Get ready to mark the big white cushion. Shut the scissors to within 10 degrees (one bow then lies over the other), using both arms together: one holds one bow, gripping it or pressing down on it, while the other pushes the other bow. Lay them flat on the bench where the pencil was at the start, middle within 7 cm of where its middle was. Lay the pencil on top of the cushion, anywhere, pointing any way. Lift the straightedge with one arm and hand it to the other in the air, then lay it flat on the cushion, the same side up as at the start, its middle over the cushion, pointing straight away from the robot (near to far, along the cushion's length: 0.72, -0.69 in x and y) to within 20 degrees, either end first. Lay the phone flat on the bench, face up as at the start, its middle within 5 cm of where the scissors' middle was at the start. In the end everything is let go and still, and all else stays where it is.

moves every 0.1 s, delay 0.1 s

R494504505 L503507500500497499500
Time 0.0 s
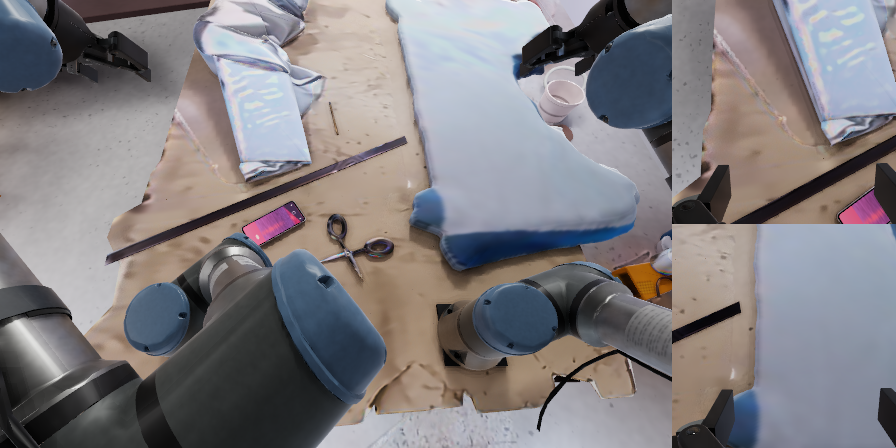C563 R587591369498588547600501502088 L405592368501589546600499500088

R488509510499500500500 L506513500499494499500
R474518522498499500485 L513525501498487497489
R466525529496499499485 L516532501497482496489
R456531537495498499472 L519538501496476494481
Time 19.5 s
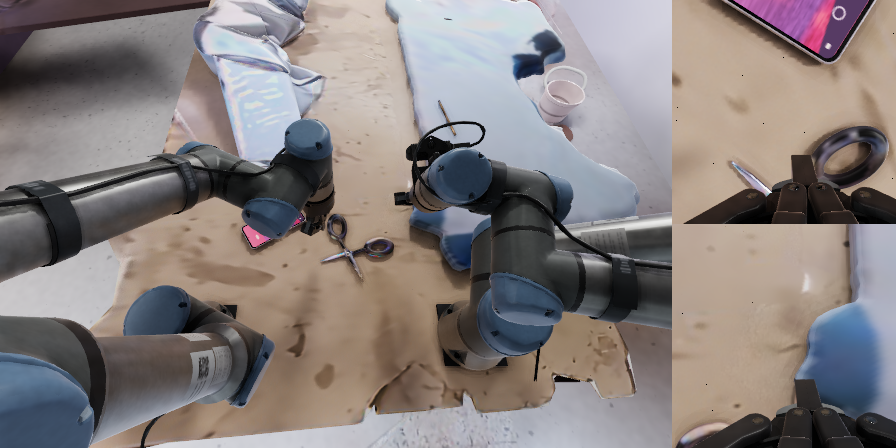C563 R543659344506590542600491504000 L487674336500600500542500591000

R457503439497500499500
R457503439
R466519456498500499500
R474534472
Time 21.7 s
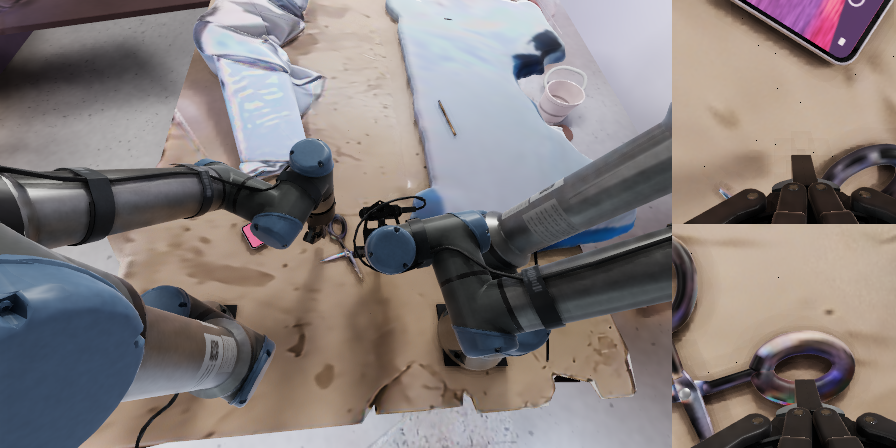C563 R524685326508592538599490504000 L487687336500600500543500590000

R501506500 L500510499
R500503500 L501503499
R501503500 L501502499
R501502500
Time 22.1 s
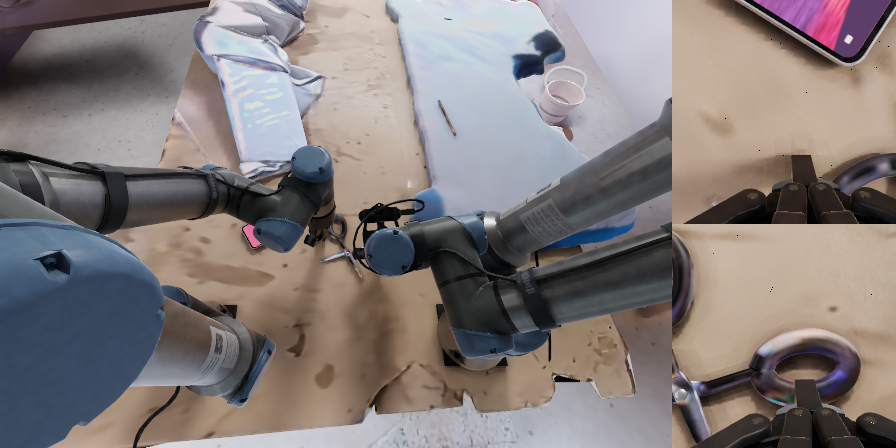C563 R524687326508592538599490504000 L487690336500600500543500590000

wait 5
L502500501
L505500502
L508500506498503501500
L510499509497505501500
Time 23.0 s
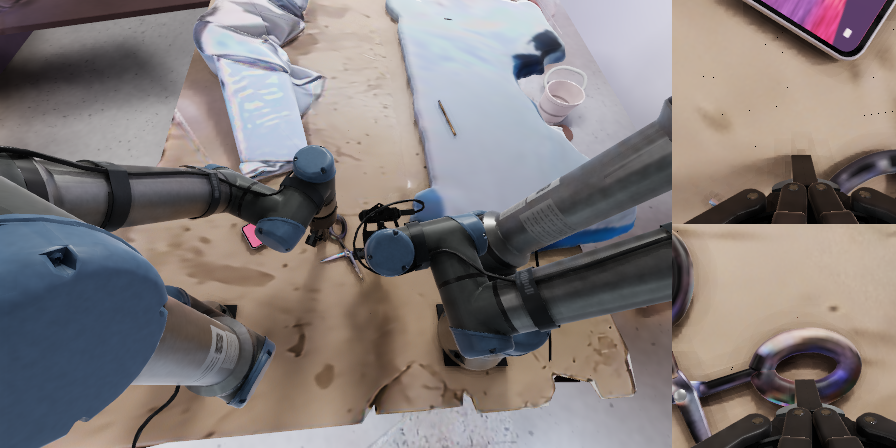C563 R524687326508592538599490504000 L488690336500600499543501590000

L513499512494509502500
L517499512493510502500
L520500512492512502500
L520500509492511502500
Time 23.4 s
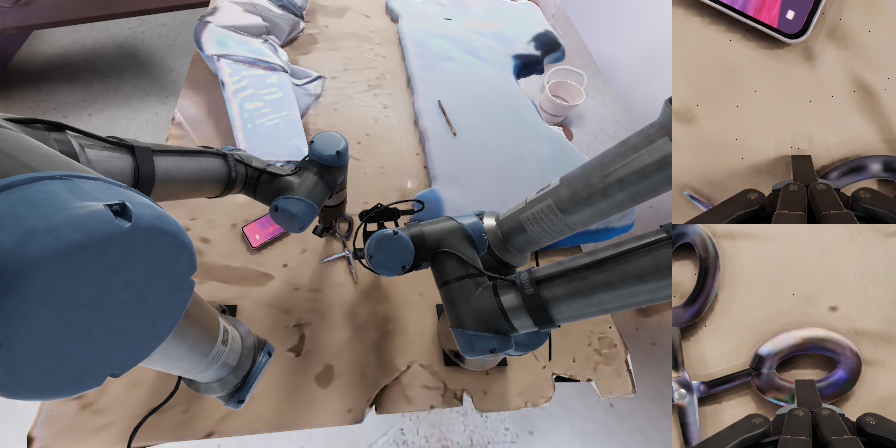C563 R524687326508592538599490504000 L493690340497600492553508585000

L521499507491512502500
L522499505491511502500
L523499502491511501500
L523500500491511500500
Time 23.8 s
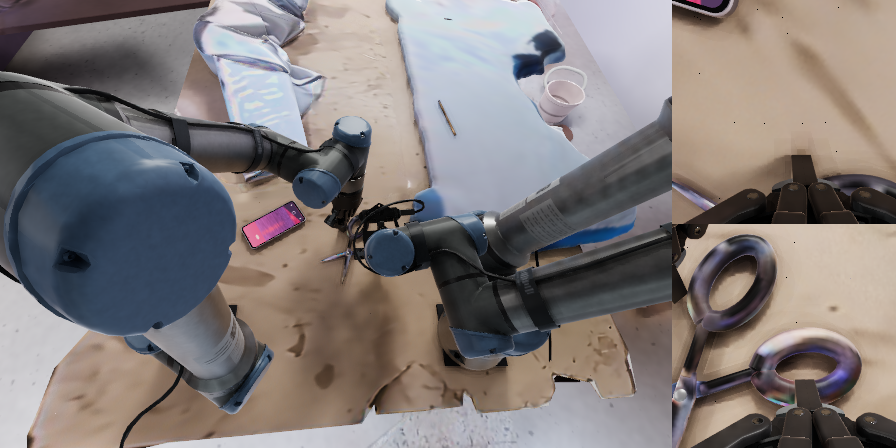C563 R524687326508592538599490504000 L501690343493598482564519575000

L523499497491511500500
L523499495491511500500
L522499492491511500500
L522499490491511500500
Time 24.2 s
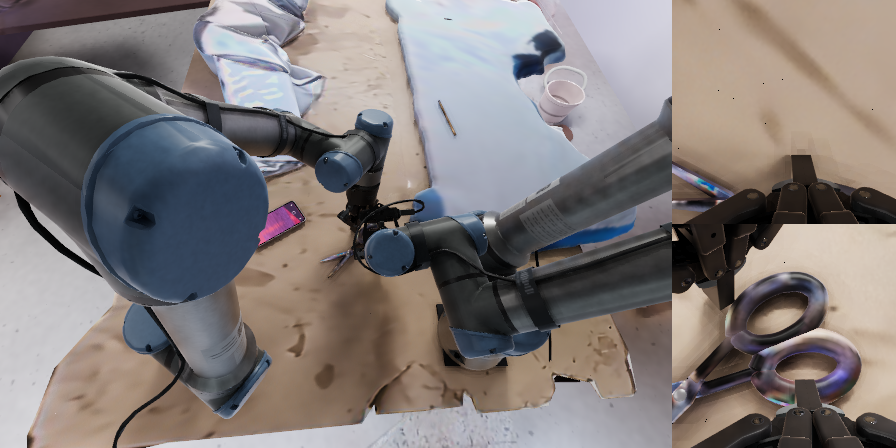C563 R524687326508592538599490504000 L509690341490595472574526562000

L517499490493509500500
L513499491494507499500
L508500494496505499500
L506500495497504499500
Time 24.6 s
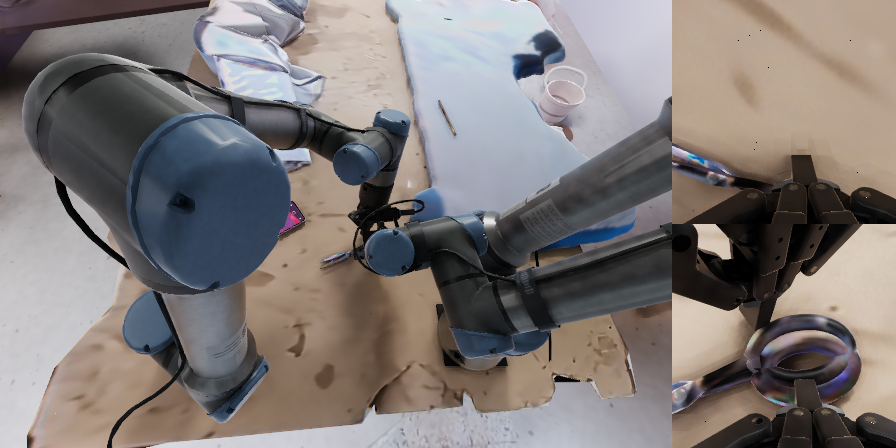C563 R524687326508592538599490504000 L515689338487593465580531551000

L503500497
L502500498
hold
hold
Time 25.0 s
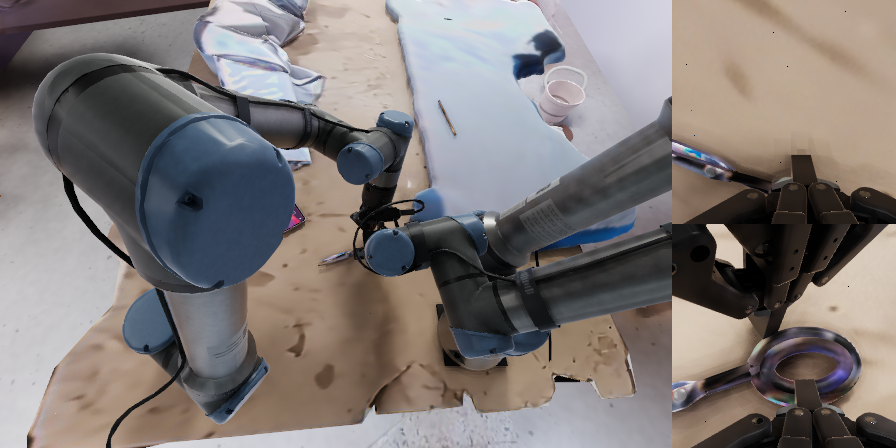C563 R524687326508592538599490504000 L516690337486592463581532549000

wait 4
R500497499 L500494501
R500493499 L500489502
R498485497 L495474507500503500500
R497481496 L491463511500505499500
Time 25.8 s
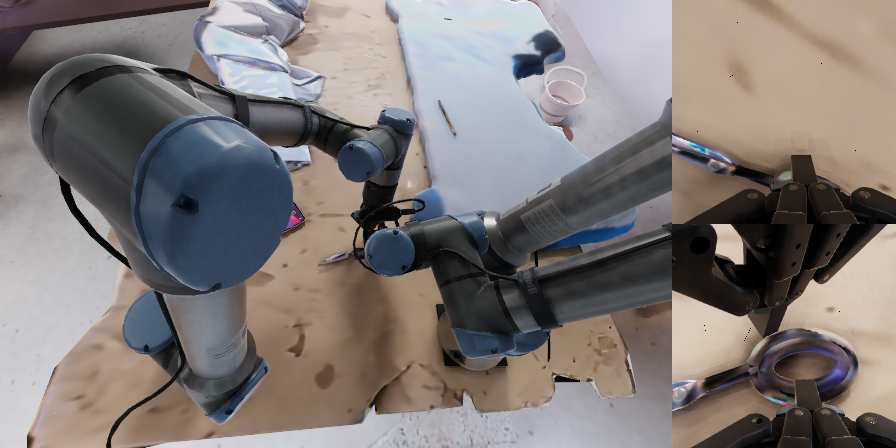C563 R524686326508592539599490504000 L516687337486592463582532548000

R496481496497510503500 L474462513502517495524
R496484497495519505500 L460470511504527492524
R496487499493529507500 L452483508505535490540
R496490499493532508500 L455490507504535491532
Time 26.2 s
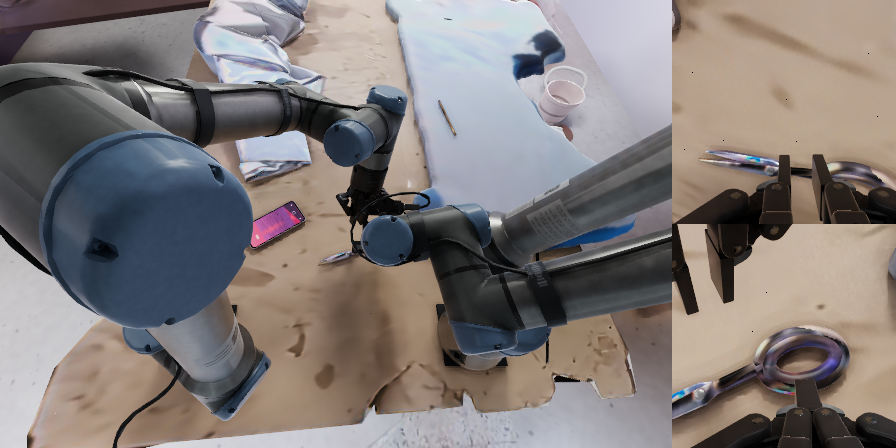C563 R523680324510594534599494489000 L506675341484594469593525528020

R496492500493534508514 L458495505504535491540
R495493499493534509505 L459495505504535491535
R494494500493533508510 L461495504505535490540
R493495500493534509500 L461495505505535490526
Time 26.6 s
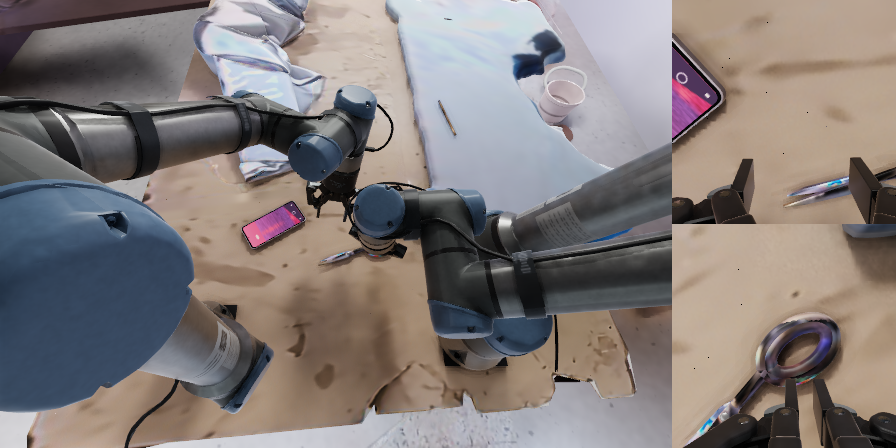C563 R522677324511597520586501449009 L491673343484597482598513485066

R492495501493533508510 L460495505505535491517
R492495501493534509505 L459495505504535491500
R490496503493532508512 L457495504504535491500
R489496504493531508507 L454494505504535490500
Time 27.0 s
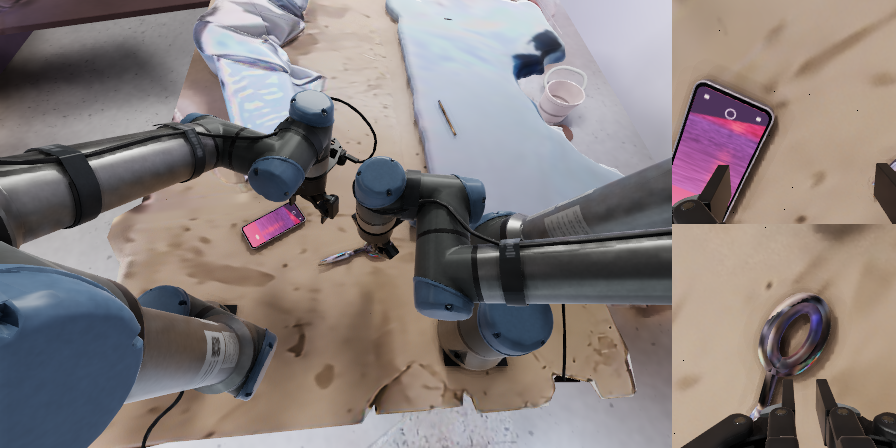C563 R519675324507599507557502418016 L476671344491599493582504444088

R485496505495523506515 L450494505504530492500
R483496506497517505509 L447493505504526493500
R484498506499508502509 L458495504502514496500
R486499506499503501500 L469497502501506498500
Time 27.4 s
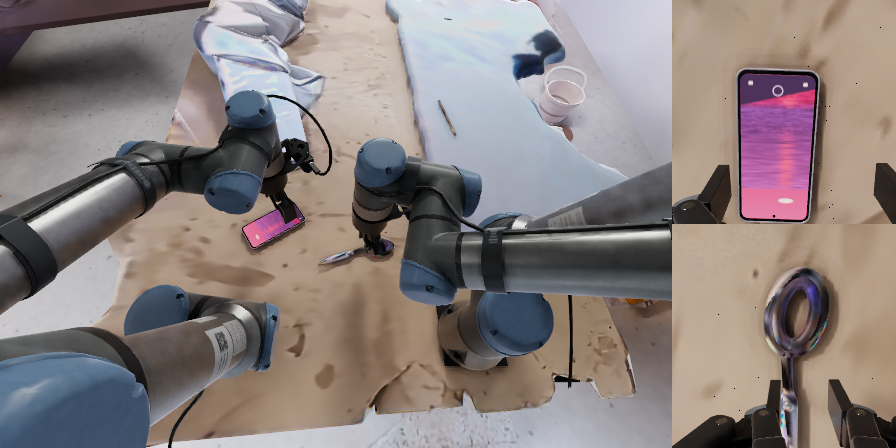C563 R514674326501600501532500405032 L459669346499600500557500418088

R492499503 L486499501
R496499502 L493499500
hold
hold
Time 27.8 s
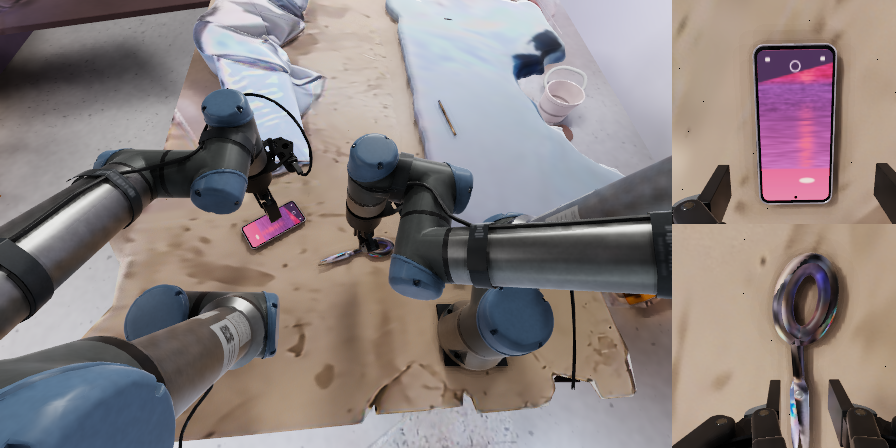C563 R511674327500600500531500405032 L453668346500600500554500416088

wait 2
R499507500 L500506500
R500514500 L500513500
R501530500 L500529500
R502540500 L500539499
R502538500 L501546499
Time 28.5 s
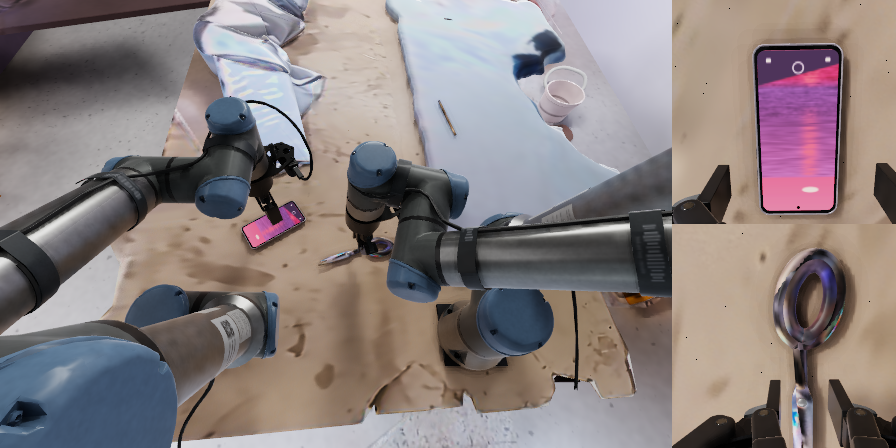C563 R511680328500600500531500405032 L453675347500600500555500416088

R502528500 L501545499
R501515500 L501534499
R501510500 L500524499
R501503500 L500514499
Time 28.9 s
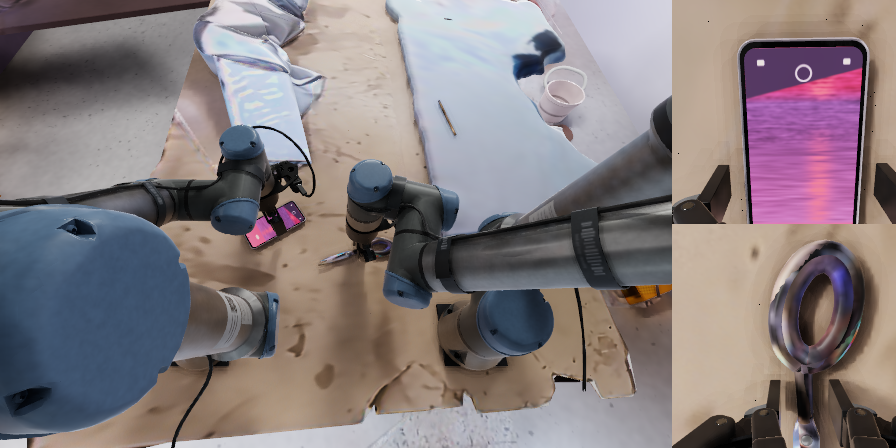C563 R511690328500600500531500405032 L453689347500600500555500416088

L500513499
R501500500500500500468 L500507499
R501499500500500500468 L500504499
R501499500500500500469 L500500499500500500460
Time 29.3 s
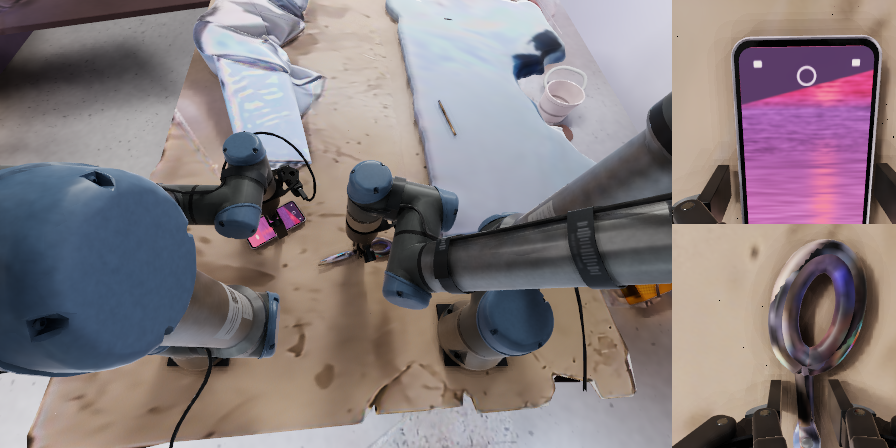C563 R511690328500600500531500405024 L453693347500600500555500416088

R500500499500500500485 L500500499500500500460
R500500500500500500492 L500499499500500500460
R500500500500500500492 L500500499500500500460
R500500500500500500492 L500500499500500500460
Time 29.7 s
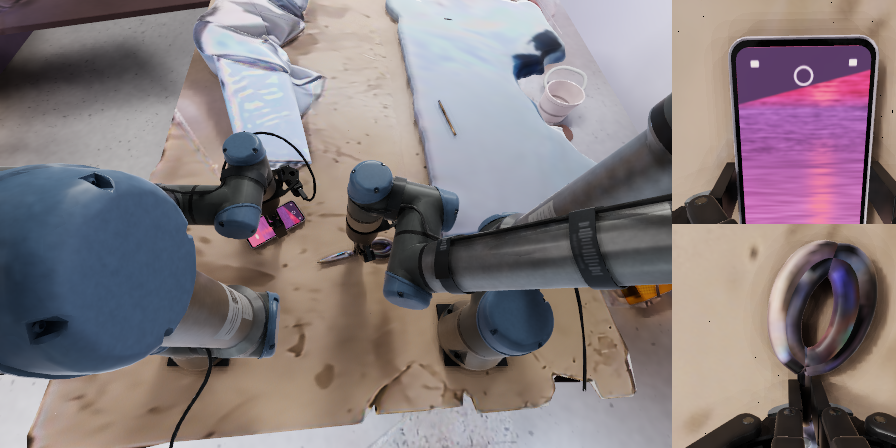C563 R511690328500600500531500405009 L453693347500600500555500416079

L500500499500500500460
L500500499
L500500500
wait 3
R500494500
R500488500
R499472503
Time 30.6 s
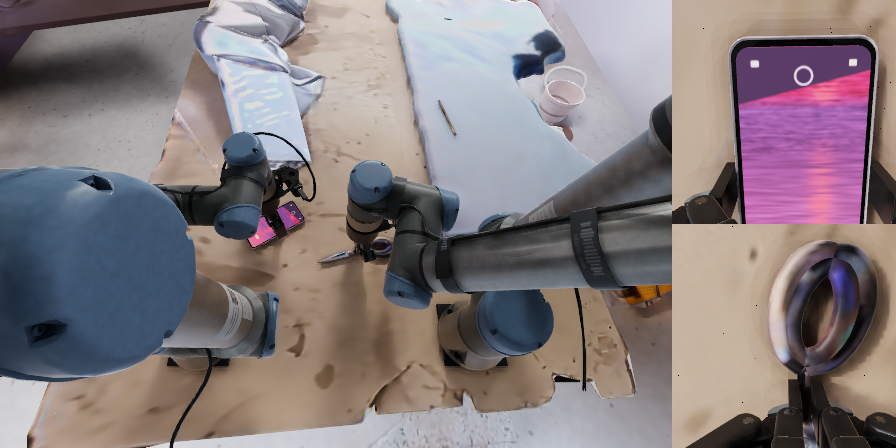C563 R511689328500600500531500405009 L453693346500600500555500416079

R499460505500499500492
R496456527500495500492
R495462546500492500492
R493479565500489500492
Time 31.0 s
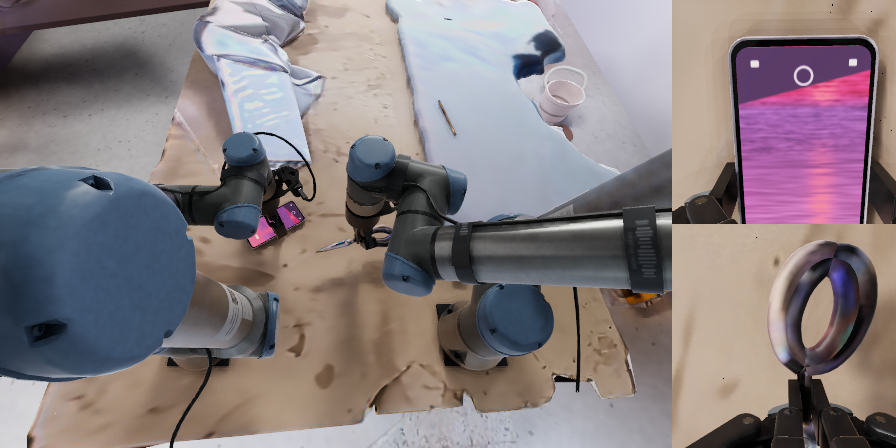C563 R511676333500600500534500406009 L453693347500600500555500416079

R493492569500488500492
R492501572500487500492
R492500573500486500492
R492500573500485500492
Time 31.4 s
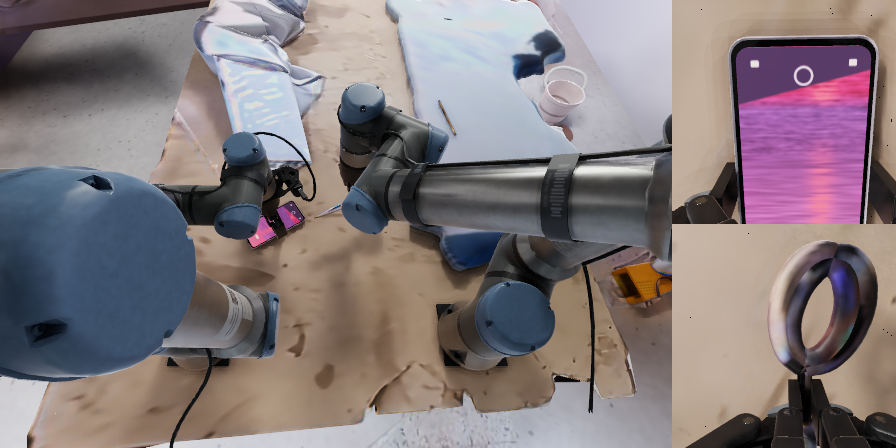C563 R508672358500600500548500412009 L453693347500600500555500416079

R492500573500484500492
R492500572500483500492 L500495500
R492500572500483500492 L500490500
R493501572500483500492 L504475498
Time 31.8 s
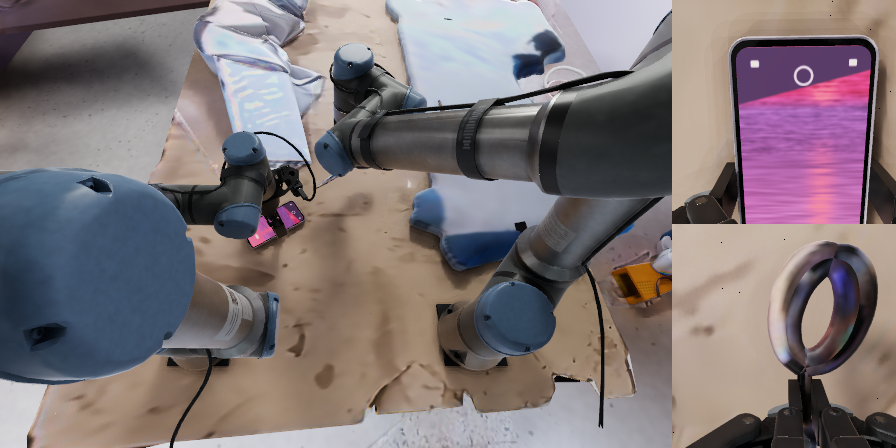C563 R504672385500600500565500424009 L453692347500600500555500416079

R493501573500483500492 L507464497
R493501572500484500492 L529464489
R492500573500484500492 L548474482
R492500572500485500492 L565489475
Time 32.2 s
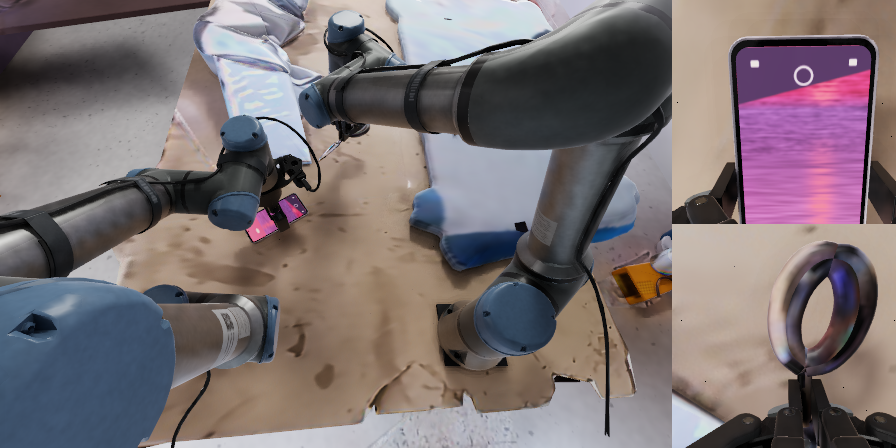C563 R501672412500600500580500440009 L459681344500600500555500416079

R492500573500486500492 L566495475
R493507570500488500492 L568501473
R493514569499488500492 L568500474
R496531549499491500492 L567503474
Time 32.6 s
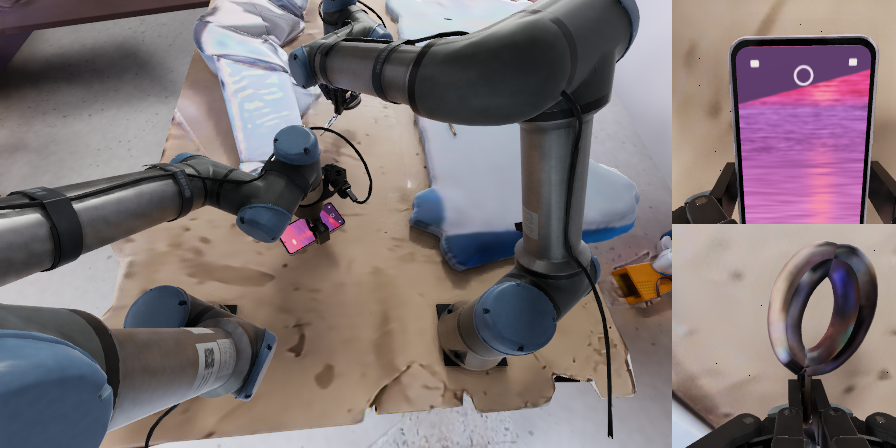C563 R498673438500600500589500455009 L484678335500600500555500416079

R498543532500493500492 L567505474
R500540511500497500492 L550520480
R500529506 L533534487
R500515501 L512534494
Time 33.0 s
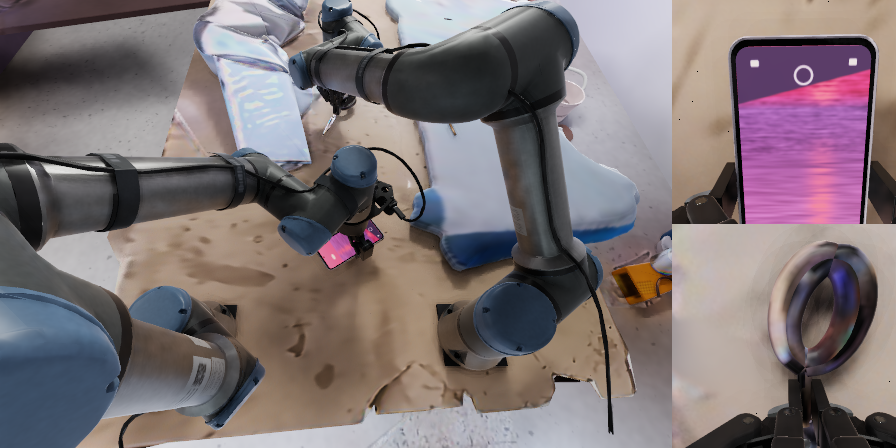C563 R496686449500600500592500462009 L506683327500600500555500416079

R501511500 L505525496
R501504500 L500513499
R501502500 L499510499
L499504499
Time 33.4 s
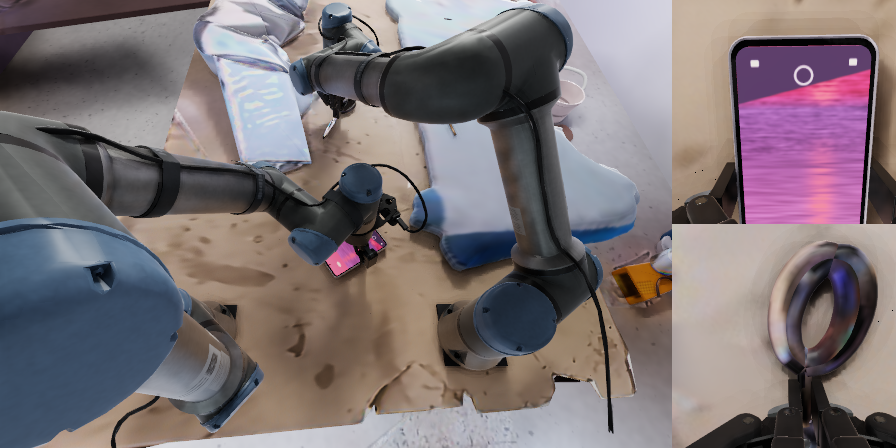C563 R496690449500600500592500462009 L508691327500600500555500416079

L499503498
hold
hold
hold
R500500500500500500521 L499500499500500500514
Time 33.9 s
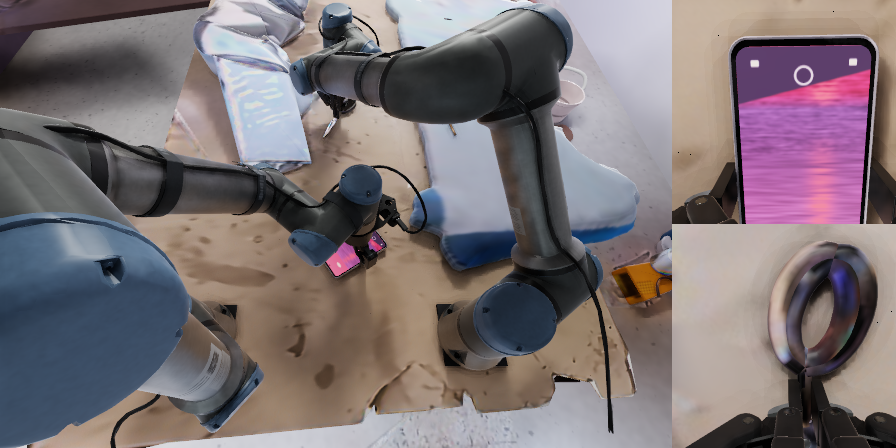C563 R497690449500600500592500462009 L508692327500600500555500416079

R500499500500500500521 L499499499500500500509
R500493500500500500521 L500493500500500500509
R500488500500500500511 L500488500500500500505
R500470500 L500470501
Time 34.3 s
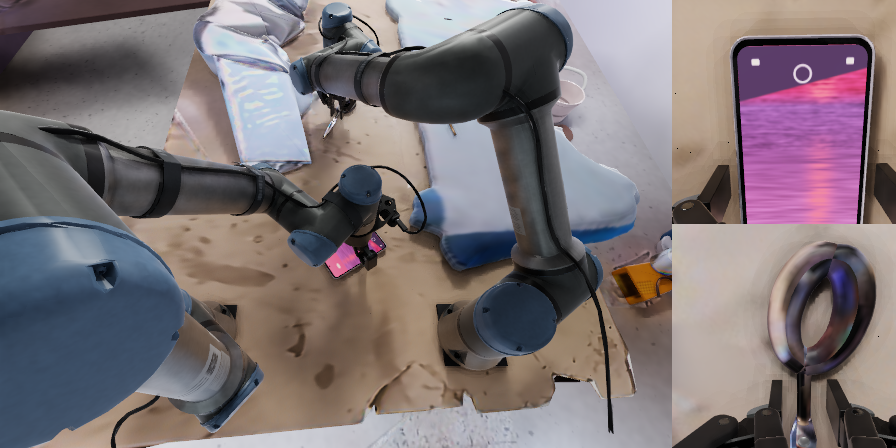C563 R497689449500600499592500462030 L508691326500600500555500416088

R500455500 L500457500
R500440501 L501442501
R500437501 L500439501
R500449501 L500450501
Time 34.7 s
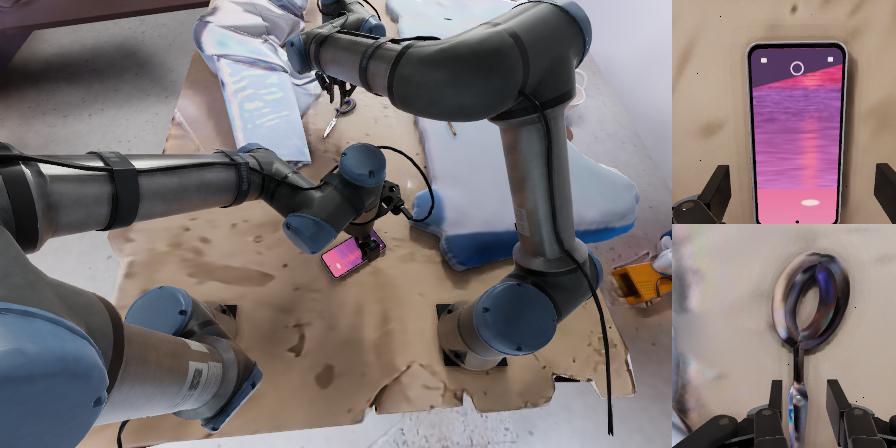C563 R497673449500600499592500462030 L508675326500600500555500416088

R500464500 L500465501
R500483500 L500485501
R499491500 L500493501
R500498500
